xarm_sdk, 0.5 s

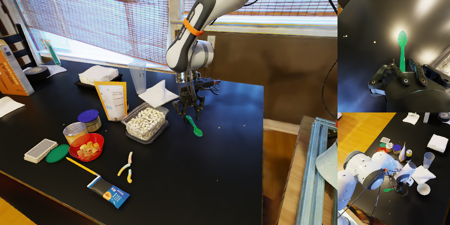R 509 -47 18, -29 21 -93, 61 79 -1, 52. Camera 201 499 515, 50 -63 -59, -80 -60 -5
arm.set_servo_cartesian([508.9, -46.6, 18.4, -179.3, -21.0, 142.3])
arm.set_gripper_position(508)

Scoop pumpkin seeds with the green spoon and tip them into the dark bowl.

arm.set_servo_cartesian([509.4, -46.8, 11.7, -179.4, -21.0, 142.5])
arm.set_gripper_position(507)
